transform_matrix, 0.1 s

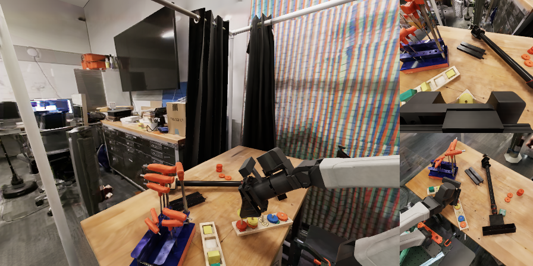R 290 26 74, 74 22 -64, 28 -96 0, 32. Camera 62 454 470, 69 -68 -24, -71 -71 -2
matrix: 0.610 0.285 0.740 0.290 0.178 -0.959 0.222 0.026 0.772 -0.004 -0.635 0.074; gripper: 0.032

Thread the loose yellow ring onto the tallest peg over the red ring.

matrix: 0.625 0.287 0.726 0.289 0.183 -0.958 0.220 0.027 0.759 -0.004 -0.651 0.074; gripper: 0.027
